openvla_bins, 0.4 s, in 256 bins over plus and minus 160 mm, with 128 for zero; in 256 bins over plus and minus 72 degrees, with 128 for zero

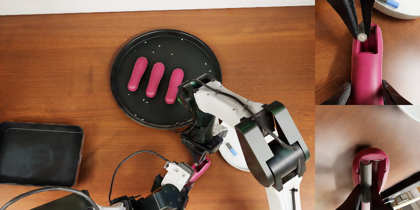R 117 157 886, -2 83 56, 75 39 -54, 9. L 80 216 875, 61 -22 76, 75 48 -46, 31. Camera 925, -3 -37 -93

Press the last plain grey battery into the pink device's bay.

127 128 129 129 129 128 65 128 128 128 128 128 128 47
